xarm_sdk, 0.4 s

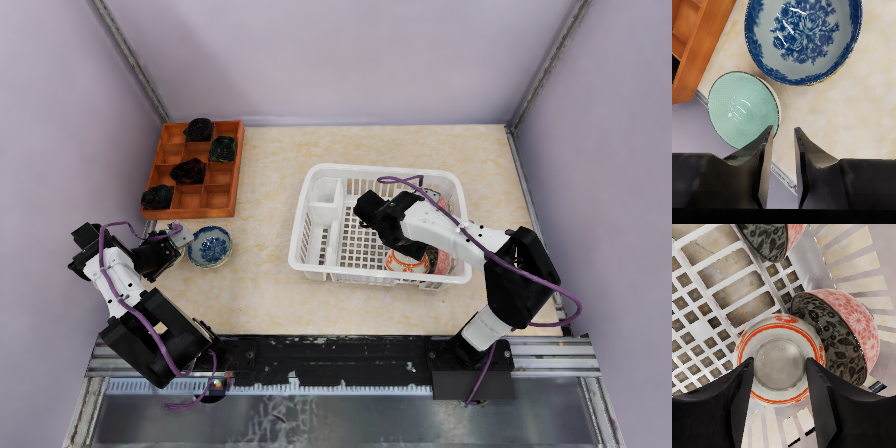R 246 -182 110, 40 -44 -80, -57 -81 16, 49. L 211 420 120, 56 -27 -78, -73 -60 -31, 20. Camera -154 -17 947, 48 3 -87, 0 -100 -3
right.set_servo_cartesian([246.3, -181.5, 109.6, 168.5, -35.0, -28.6])
right.set_gripper_position(487)
left.set_servo_cartesian([211.0, 420.0, 119.7, -158.2, -32.3, -62.5])
left.set_gripper_position(194)

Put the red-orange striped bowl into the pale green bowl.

right.set_servo_cartesian([255.6, -170.3, 163.0, 171.5, -32.2, -30.7])
right.set_gripper_position(76)
left.set_servo_cartesian([205.6, 355.8, 141.6, -155.5, -41.9, -67.5])
left.set_gripper_position(241)
